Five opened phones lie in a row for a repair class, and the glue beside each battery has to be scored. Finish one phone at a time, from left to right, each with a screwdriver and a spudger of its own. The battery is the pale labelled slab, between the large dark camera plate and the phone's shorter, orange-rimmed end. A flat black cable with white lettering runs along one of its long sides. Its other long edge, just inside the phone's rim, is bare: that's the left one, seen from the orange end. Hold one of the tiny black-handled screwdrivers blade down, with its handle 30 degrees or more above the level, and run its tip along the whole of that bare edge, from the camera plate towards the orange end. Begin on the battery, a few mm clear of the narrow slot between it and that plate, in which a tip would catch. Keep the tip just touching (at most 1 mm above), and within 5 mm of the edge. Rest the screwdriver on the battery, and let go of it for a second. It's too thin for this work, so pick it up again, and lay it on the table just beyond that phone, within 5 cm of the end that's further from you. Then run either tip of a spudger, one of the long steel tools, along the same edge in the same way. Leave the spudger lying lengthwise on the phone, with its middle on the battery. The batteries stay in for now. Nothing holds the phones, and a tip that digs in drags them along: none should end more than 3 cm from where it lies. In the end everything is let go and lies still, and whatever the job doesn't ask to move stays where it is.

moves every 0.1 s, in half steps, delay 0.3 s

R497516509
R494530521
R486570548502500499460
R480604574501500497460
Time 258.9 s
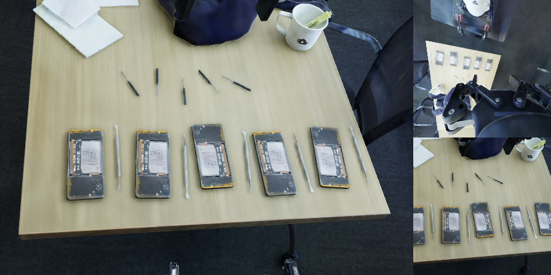C555 R522585346486599501406487467090e564526230

R471634594499498496460
R467650606499496496460
R465654613498492494460
R464652615498488494466
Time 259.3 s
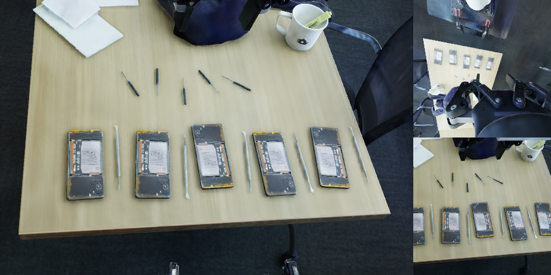C555 R521594352486599503406488468071e563524235

R463650618498484494476
R463646621498482494487
R463644625498482494500
R463644628500480493500
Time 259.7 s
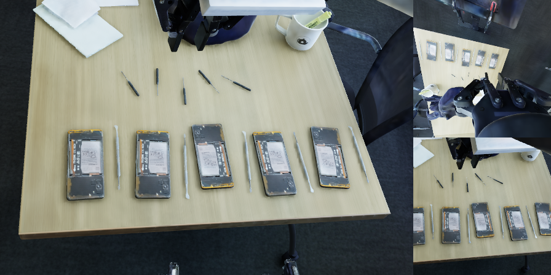C555 R516616366488599502407490466028e557519254

R462648631500480493500
R461650629500480493500
R460652630498480494500
R460654630498478494500
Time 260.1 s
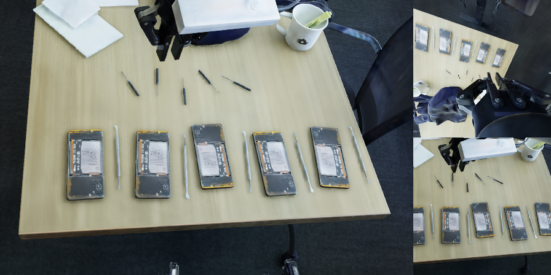C555 R512638381491600501409492459020e550519278

R461656629500478493500
R463658628501478494500
R464662623501480494500
R465666620501482494500
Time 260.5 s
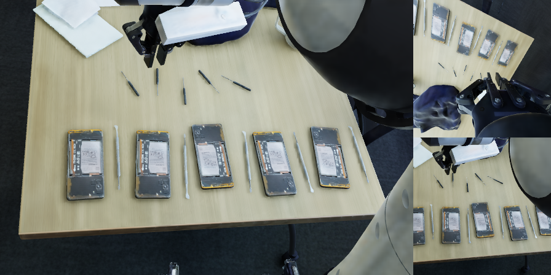C555 R508660396494600499413494451020e543529303

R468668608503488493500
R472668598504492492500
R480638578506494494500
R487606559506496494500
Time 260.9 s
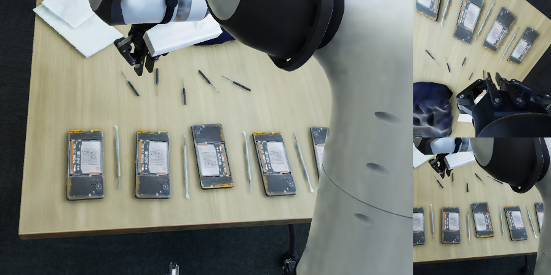C555 R504683410496600498417496445020e537545322

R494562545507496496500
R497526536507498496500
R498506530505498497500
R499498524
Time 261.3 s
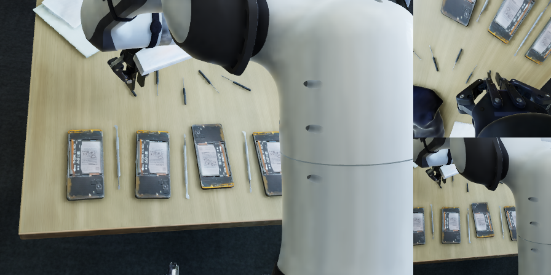C555 R501704417498600498418497443020e532562333

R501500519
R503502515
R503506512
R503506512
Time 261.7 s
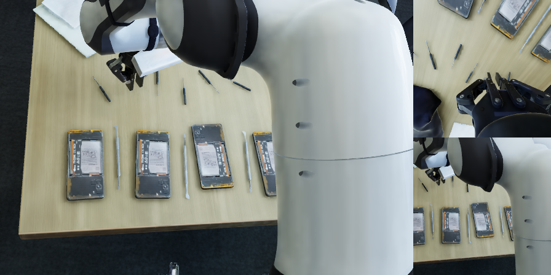C555 R500706420498600499418498442020e532566335

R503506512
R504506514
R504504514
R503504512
